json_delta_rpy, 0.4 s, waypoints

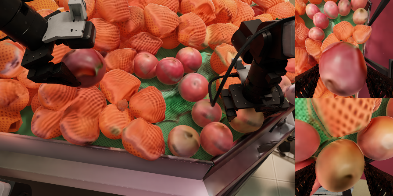R 273 -206 62, 6 -8 -100, 13 -99 8, 86. L 253 174 235, 19 -45 -88, -98 -5 -18, 83. Camera -77 -1 548, 63 7 -78, 8 -100 -3

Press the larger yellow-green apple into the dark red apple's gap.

{"right": {"position": {"x": 4.0, "y": -2.7, "z": 91.6}, "rotation": {"roll": -0.4, "pitch": -2.9, "yaw": 7.6}, "grip": 0.80}, "left": {"position": {"x": 5.9, "y": -68.8, "z": -8.8}, "rotation": {"roll": 0.2, "pitch": 3.5, "yaw": 4.9}, "grip": 0.77}}
